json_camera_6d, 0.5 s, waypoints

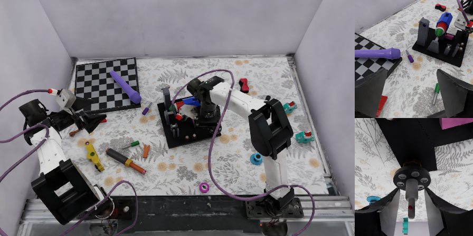R 153 28 1016, 3 52 85, 1 -86 52, 38. L -286 -34 875, 75 -53 40, 66 63 -41, 80. Camera 963, -2 -51 -86
{"right": {"position": [0.153, 0.028, 1.016], "rotation": [-0.999, 0.008, 0.034, 0.011, -0.855, 0.518], "gripper": 0.038}, "left": {"position": [-0.286, -0.034, 0.875], "rotation": [0.039, -0.572, -0.820, 0.660, 0.630, -0.408], "gripper": 0.080}}

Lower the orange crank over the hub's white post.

{"right": {"position": [0.152, 0.010, 0.984], "rotation": [-1.000, 0.007, 0.028, 0.009, -0.859, 0.512], "gripper": 0.038}, "left": {"position": [-0.285, -0.034, 0.874], "rotation": [0.037, -0.571, -0.820, 0.659, 0.631, -0.409], "gripper": 0.080}}
